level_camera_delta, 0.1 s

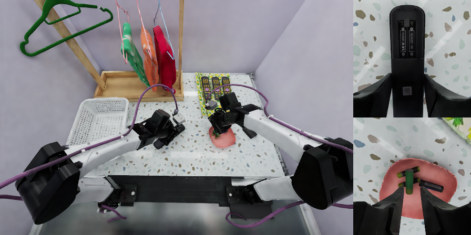R 225 639 275, -18 94 29, 78 -4 62, 25. L -37 646 239, 46 80 38, 66 -2 -75, 50. Camera 703, 0 88 47, 100 0 0

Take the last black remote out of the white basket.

R500500501500500500499 L526501514508503494457
